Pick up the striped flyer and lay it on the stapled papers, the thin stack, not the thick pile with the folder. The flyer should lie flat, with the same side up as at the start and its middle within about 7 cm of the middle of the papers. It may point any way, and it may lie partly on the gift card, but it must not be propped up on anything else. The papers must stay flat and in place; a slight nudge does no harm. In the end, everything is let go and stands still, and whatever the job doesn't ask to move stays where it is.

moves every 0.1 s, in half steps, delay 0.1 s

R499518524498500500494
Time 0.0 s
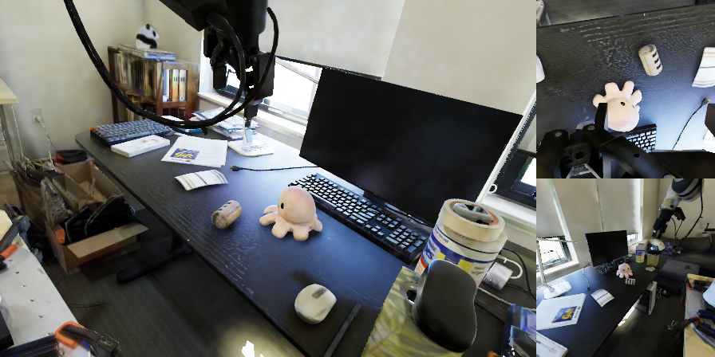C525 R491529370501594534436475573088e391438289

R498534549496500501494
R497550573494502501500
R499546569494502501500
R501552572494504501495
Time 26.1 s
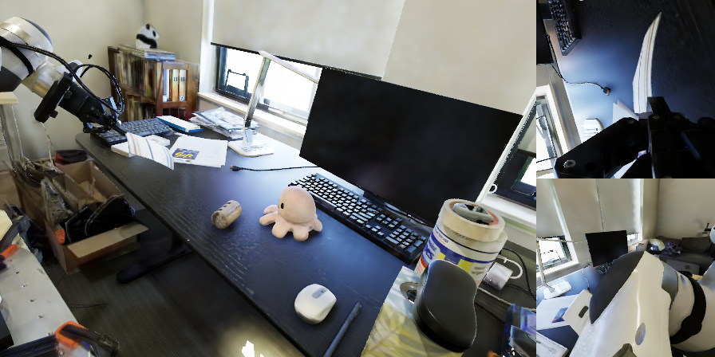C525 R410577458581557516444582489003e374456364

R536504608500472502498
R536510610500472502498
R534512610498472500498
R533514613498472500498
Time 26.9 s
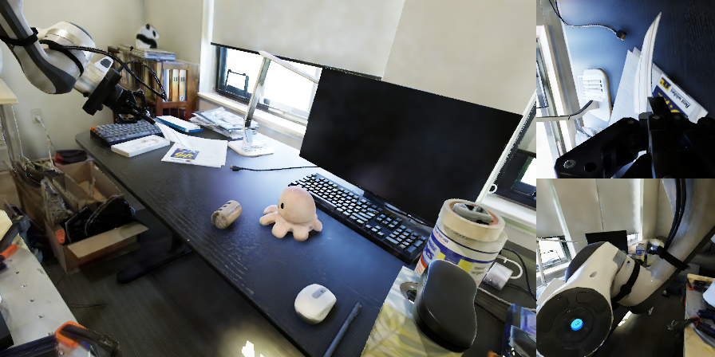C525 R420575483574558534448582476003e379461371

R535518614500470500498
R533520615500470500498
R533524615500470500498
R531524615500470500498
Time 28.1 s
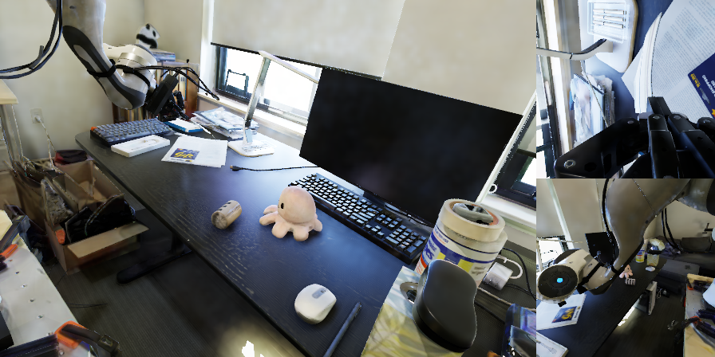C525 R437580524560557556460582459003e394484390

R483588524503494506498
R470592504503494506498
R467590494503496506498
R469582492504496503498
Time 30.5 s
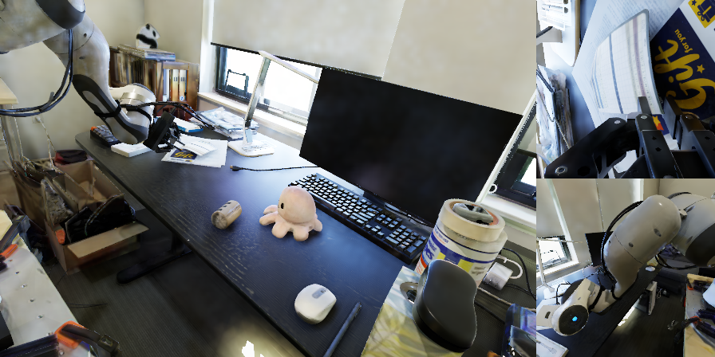C525 R432609525557558558460581458020e393506395

hold
R498496502
R498496500
R500496498
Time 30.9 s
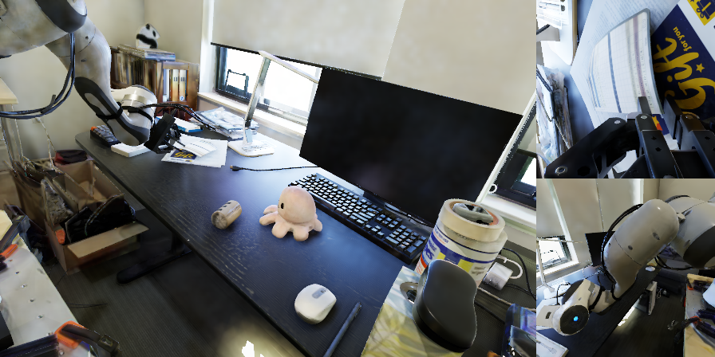C525 R432610526556558559459581458020e393507395

hold
R499498496
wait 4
R490494487498500500506
R483490480498502500506
R478466473498502500519
R478438469498502500514
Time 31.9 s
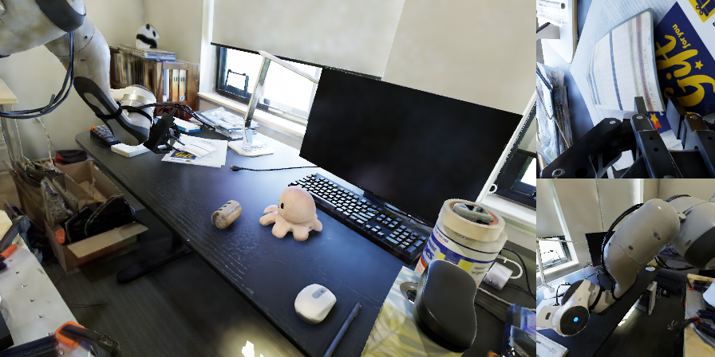C525 R431610526556558559460581458026e393507395

R489400477498502500540
R502374486498502500532
R515370492496502501540
R524380495494502501540
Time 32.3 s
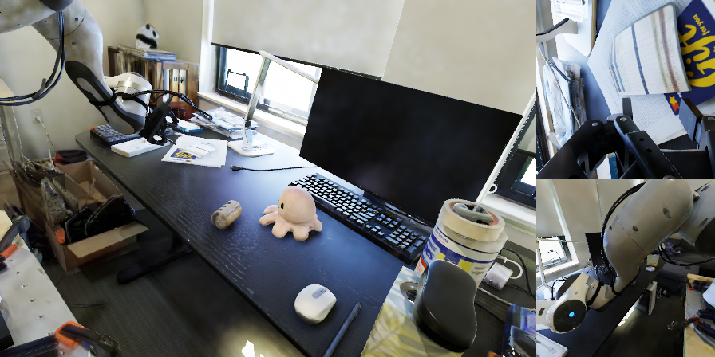C525 R428600526556557560460582460049e390499394

R521422489494502501530
R514462484492502501520
R505494479492502501510
R500508482492502503500
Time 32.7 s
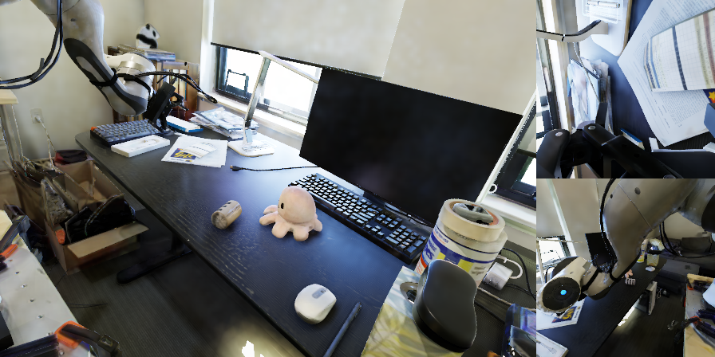C525 R432584527557555561461583461088e392489391

R496508484492502503500
R494504489492502503500
R497500490494502503500
R503496492
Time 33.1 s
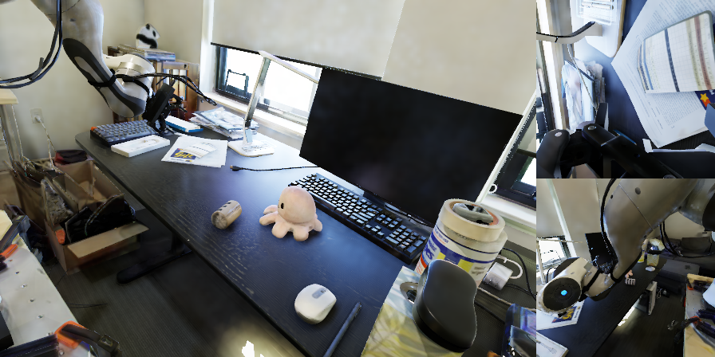C525 R431586526556557560460582459088e392489391

R507494493
R507496495
R504498498
hold
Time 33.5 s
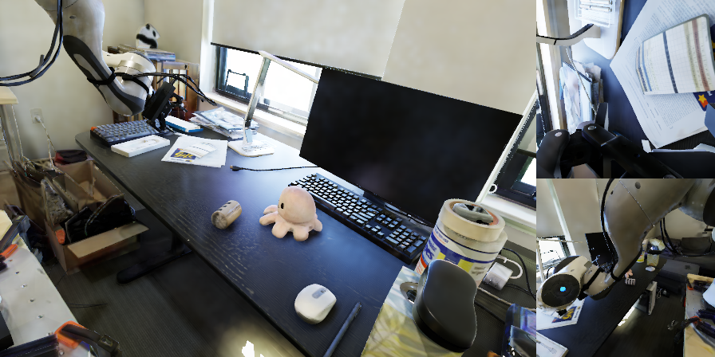C525 R431585525556559558459581458088e392487391

hold
hold
hold
hold
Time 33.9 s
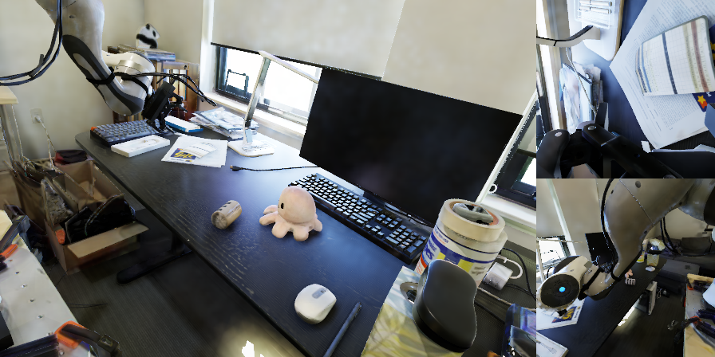C525 R431585525556559558459581458088e392487391

hold
hold
hold
hold
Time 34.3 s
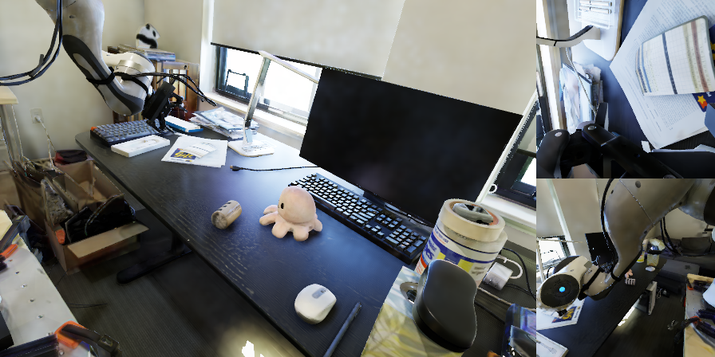C525 R431585525556559558459581458088e392487391

hold
hold
hold
hold
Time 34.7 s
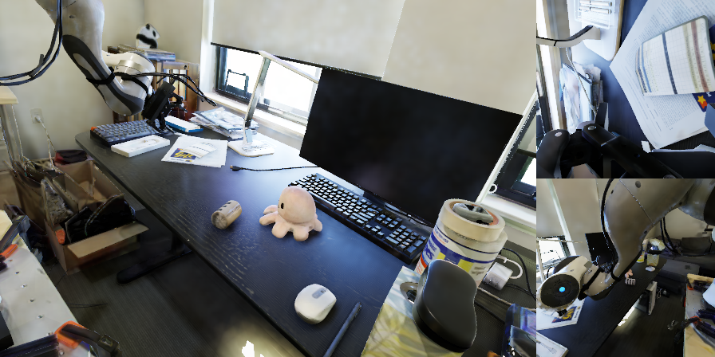C525 R431585525556559558459581458088e392487391

hold
hold
hold
hold
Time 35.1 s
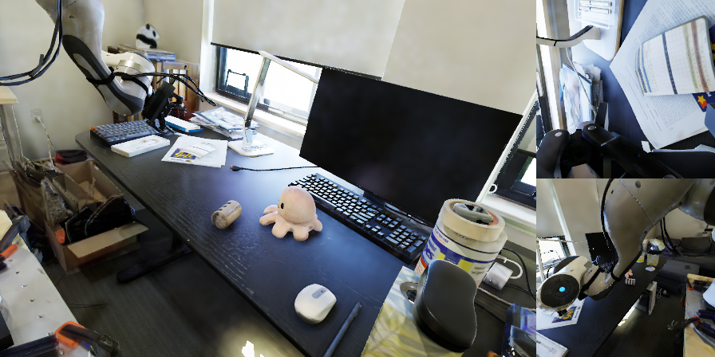C525 R431585525556559558459581458088e392487391

done
